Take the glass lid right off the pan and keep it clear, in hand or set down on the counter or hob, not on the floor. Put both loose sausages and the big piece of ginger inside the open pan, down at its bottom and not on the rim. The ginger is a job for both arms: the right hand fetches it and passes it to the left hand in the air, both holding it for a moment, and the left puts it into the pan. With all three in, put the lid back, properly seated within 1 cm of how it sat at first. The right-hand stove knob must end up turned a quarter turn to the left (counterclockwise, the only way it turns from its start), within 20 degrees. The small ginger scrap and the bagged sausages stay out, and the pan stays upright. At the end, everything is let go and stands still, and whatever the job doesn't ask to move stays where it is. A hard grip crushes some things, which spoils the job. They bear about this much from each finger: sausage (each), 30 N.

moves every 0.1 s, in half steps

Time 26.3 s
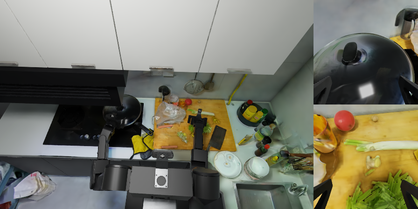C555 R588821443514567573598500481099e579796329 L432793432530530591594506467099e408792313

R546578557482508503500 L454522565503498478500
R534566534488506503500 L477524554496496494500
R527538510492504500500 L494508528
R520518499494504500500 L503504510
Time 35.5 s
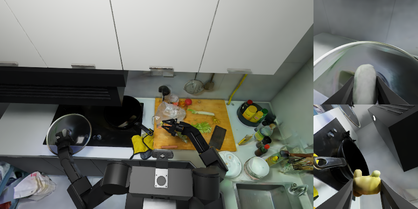C555 R513781405403503526511413549038e605783332 L343786389461522590591496540032e400786281

R491500511 L380620447492464493490
R491500511 L389624457494468494490
R491500511 L410638468492478495490
R491500511 L426650475490484495490
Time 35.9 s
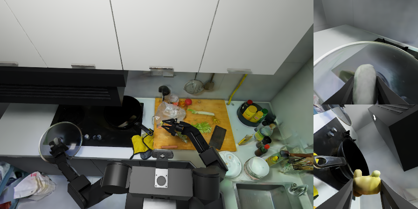C555 R512781406404503526511413549038e605783332 L323807383445521581582494557032e400786286

R490498507 L451648483488492497490
R492500502 L467640484490494495490
R496500502 L481610485488498495490
L485582483488498497490
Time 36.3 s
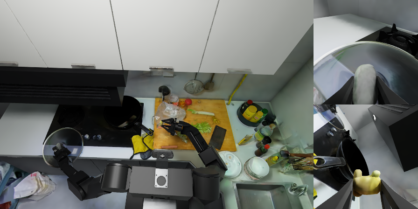C555 R511781407404503526511413549038e604783333 L319829384443523579579492560032e396784296

L487552483492500500490
L485538487492500500490
L487522487492502502490
L489514485492500500490
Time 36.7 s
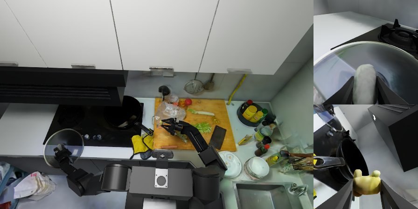C555 R511781407404503526511413548038e604783333 L318834384442523578579493560032e394782301

L493514482490500503490
L495514484492502502490
L497512486492504500490
L497512486492502500490
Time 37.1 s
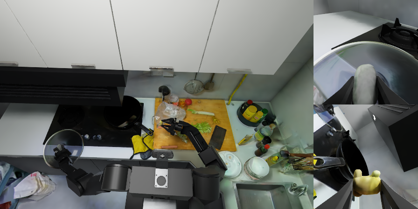C555 R511781407404503526511413548038e604783333 L318834384442524578579494560032e394782301

L497512484
L499510486
L499510486
L499508490
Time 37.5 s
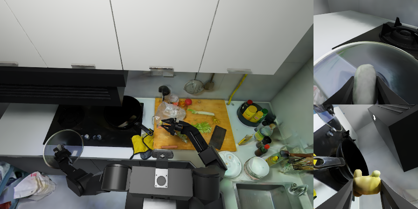C555 R511781407404503526511413548038e604783333 L318834383442524578579494560032e393782301

L500506492
L500506494
L500506494
L500506496
L500506496
L502504498
L502504498
L504504498
L502504500
L502504500
L502504500
L502504498
L502504500
L502504500
L502504500
L502504500500500500527
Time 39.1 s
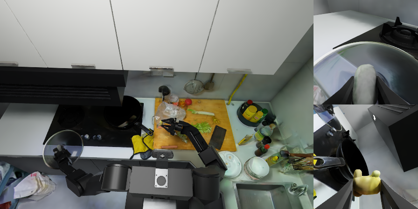C555 R511781407404503526511413548038e604783333 L317834383443524578580495560033e393781301

L502504500500500500527
L502504500500500498523
L502504500500500498506
hold
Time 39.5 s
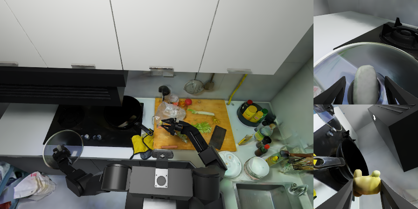C555 R511781407404503526511413548038e604783333 L317834383443524578580495560057e393781300

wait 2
L506490494
L509478487
L515456483
L523454483
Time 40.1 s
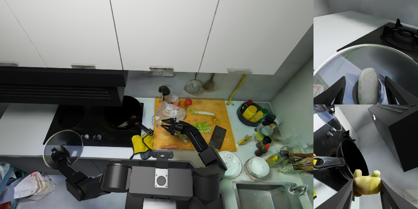C555 R511781407404503526511413548038e604783333 L318829380442526577579496561057e395783293

L543440481504506502500
L555426481504510500500
L589420488506520500500
L616420499506528500500
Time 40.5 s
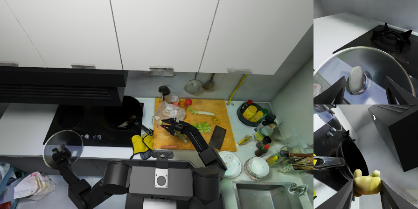C555 R511781407404503526511413548038e604783333 L330817376450528582584494553057e402787279

L639428509506534498500
L645434511506534496500
L647438513506536496500
L649444513504538496500
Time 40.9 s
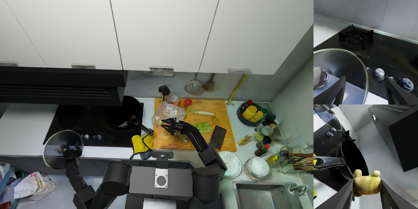C555 R511781407404503526511413548038e604783333 L357806379473528592594489531057e410788269

L649450513502536496500
L657454514502538494500
L661456516500538492500
L655458514500538494500
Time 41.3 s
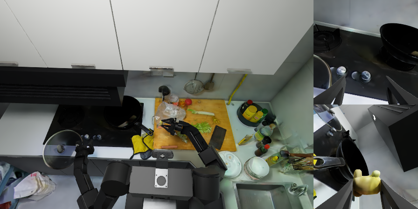C555 R511781407404503526511413548038e604783333 L386797382498531595599484507057e413789264

L657454514502538494500
L655458512498538494500
L659458512498538494500
L657454516500538494500
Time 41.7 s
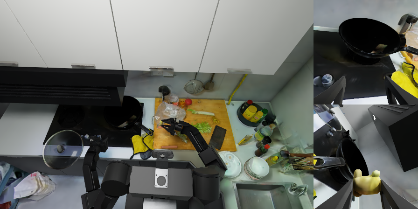C555 R511781407404503526511413548038e604783333 L416791384524535590596481482057e413790266

L660450520501540492500
L656444524503538492500
L656446522501538492500
L657446518501538492500
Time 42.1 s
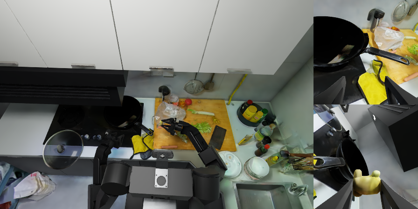C555 R511781407404503526511413548038e604783333 L445784389548537580588476459057e413794278

L657446518502538494500
L657448518500538492500
L656448520500538492500
L656450520500538492500
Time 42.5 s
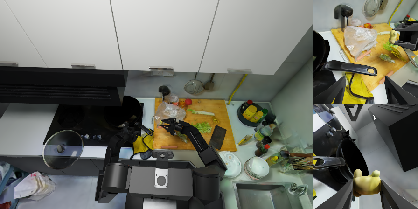C555 R511781407404503526511413548038e604783333 L475777393567539563574471439057e418799299

L644460521500534494500
L630472524498528494500
L592496526498514496500
L564508526500506498500
